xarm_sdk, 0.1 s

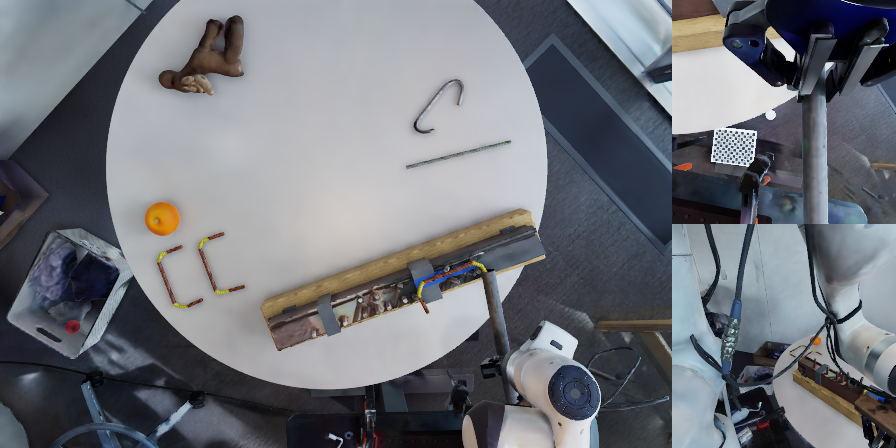R 357 -109 142, -27 -6 -96, 22 -98 0, 27. Camera 757 231 1100, -13 1 -99, 1 -100 -1
arm.set_servo_cartesian([356.6, -108.5, 141.7, 179.8, 16.0, 12.7])
arm.set_gripper_position(266)

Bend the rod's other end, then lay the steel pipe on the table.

arm.set_servo_cartesian([357.6, -120.3, 145.4, 180.1, 17.6, 15.3])
arm.set_gripper_position(0)
